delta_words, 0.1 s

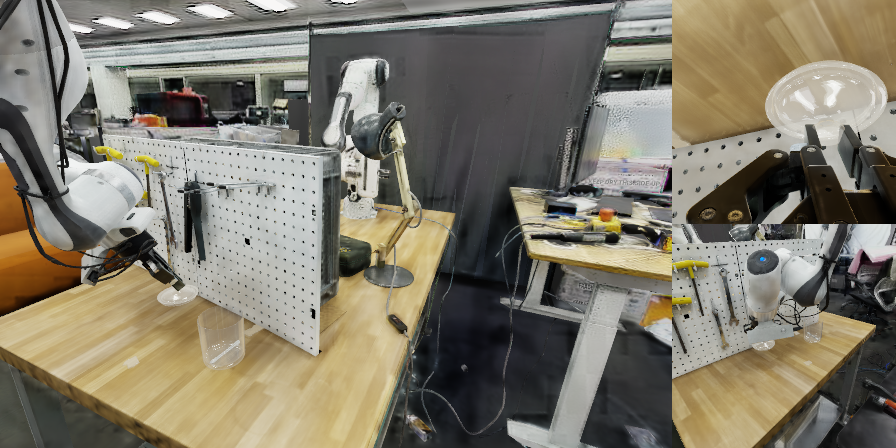R -383 394 729, 43 85 31, -57 -1 82, 20. Camera 473, 1 31 95, 100 -2 0

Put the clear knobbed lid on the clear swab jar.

R right 12 up 54 near 54 tipnear 2 ccw 1 tipright 3 close 20
